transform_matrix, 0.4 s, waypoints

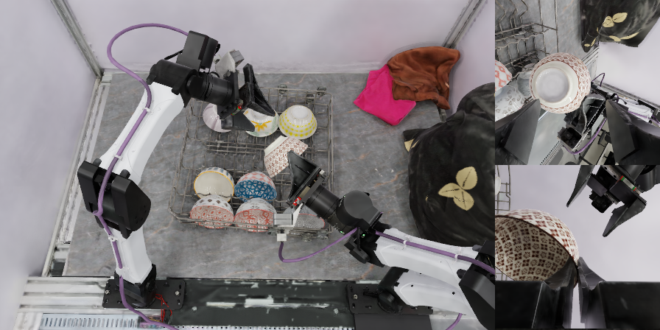R 262 -51 263, 62 78 10, -20 4 98, 5. L 346 21 300, 13 -81 -57, -4 -58 81, 73. Camera -143 26 978, 48 2 -88, 2 -100 -2
right matrix: -0.755 -0.205 0.623 0.262 0.630 0.037 0.776 -0.051 -0.182 0.978 0.101 0.263; gripper: 0.005
left matrix: 0.991 -0.037 0.129 0.346 0.084 -0.581 -0.810 0.021 0.105 0.813 -0.572 0.300; gripper: 0.073

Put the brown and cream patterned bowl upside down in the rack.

right matrix: -0.760 -0.313 0.570 0.253 0.610 -0.042 0.791 -0.052 -0.224 0.949 0.223 0.292; gripper: 0.000
left matrix: 0.989 -0.053 0.137 0.348 0.081 -0.580 -0.811 0.021 0.122 0.813 -0.569 0.302; gripper: 0.074
